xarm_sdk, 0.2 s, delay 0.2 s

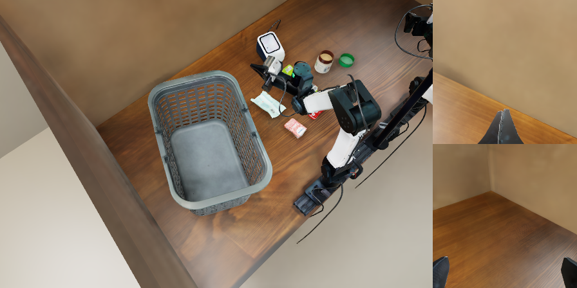R 209 -432 243, 74 -65 -18, -66 -75 0, 95. L 456 217 222, 96 26 -1, 25 -91 33, 0. Camera -71 844 1190, 35 -30 -89, -65 -76 0
right.set_servo_cartesian([208.8, -431.6, 243.2, -179.2, -79.7, -41.9])
right.set_gripper_position(804)
left.set_servo_cartesian([455.6, 216.6, 222.3, 91.8, -71.0, 103.5])
left.set_gripper_position(0)

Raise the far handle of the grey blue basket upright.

right.set_servo_cartesian([209.0, -431.7, 243.0, -178.8, -79.7, -42.3])
left.set_servo_cartesian([468.4, 299.0, 261.2, 67.4, -74.1, 161.2])
